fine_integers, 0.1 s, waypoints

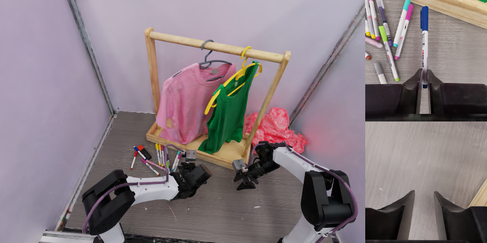R 265 -166 88, -21 73 -64, 96 27 -1, 32. L 297 57 75, 79 4 -61, 5 -100 -1, 9. Camera -104 59 864, 68 4 -73, 7 -100 1
26541,-16569,8811,-14365,-18735,-6524,3223,29673,5696,7517,-27977,-632,-13707,927

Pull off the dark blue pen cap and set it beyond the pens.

26576,-16517,8832,-14513,-18622,-6604,3185,26656,4127,9221,-27782,3102,-13851,0
